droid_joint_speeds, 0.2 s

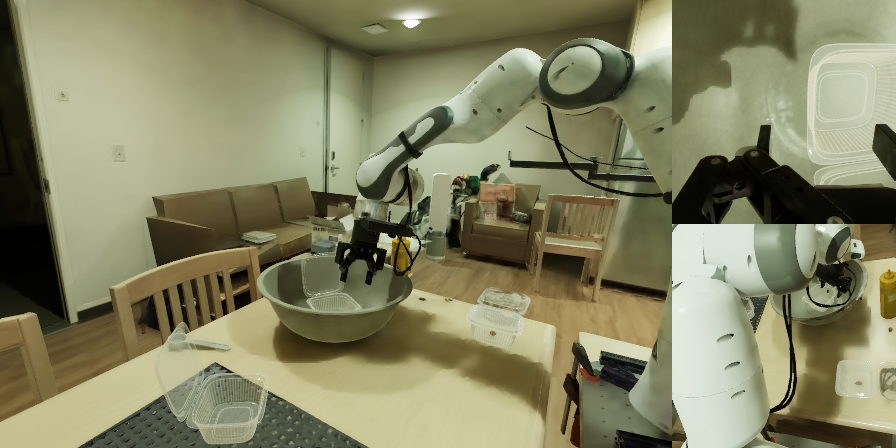R joints -5 30 1 -104 22 134 13, 655 1 103, 4 27 -96, 51 82 25, 75. Camera 229 747 463, 54 -81 -23, -83 -56 2

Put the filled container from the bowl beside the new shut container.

[0.03, 0.24, 0.06, -0.01, 0.08, 0.28, -0.06, 0.58]
